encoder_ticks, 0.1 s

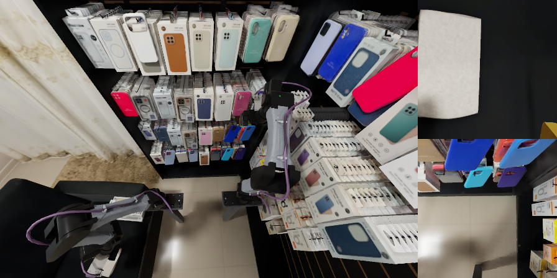R joints -13 77 97 -82 -5 -11, 277 -258 611, 48 -1 -88, 0 -100 1, 93. L joints 125 135 35 48 0 -49, -212 508 167, -35 49 -80, 18 87 45, 59. Camera -183 -5 1092, 60 -5 -80, -5 -100 2
1905,2920,3152,1113,1991,1921,93,3475,3586,2443,2590,2047,1488,59

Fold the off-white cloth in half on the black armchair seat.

1905,2920,3152,1113,1991,1921,93,3466,3574,2443,2552,2014,1500,60
